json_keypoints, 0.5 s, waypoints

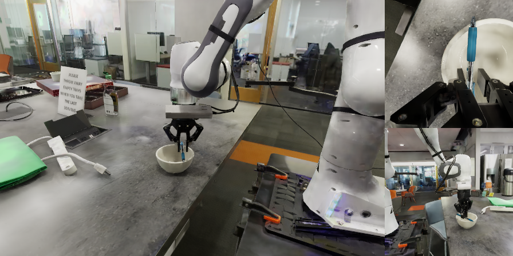R 462 -21 78, 0 0 -100, 87 50 0, 24. Camera 145 624 461, 37 -84 -39, -91 -42 3
{"arm": {"points": [462.1, -21.4, 198.4, 443.2, -32.0, 78.3, 481.4, -10.1, 78.4]}}

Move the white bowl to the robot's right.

{"arm": {"points": [481.6, -8.6, 233.8, 449.5, -26.8, 115.0, 506.2, 5.8, 112.7]}}
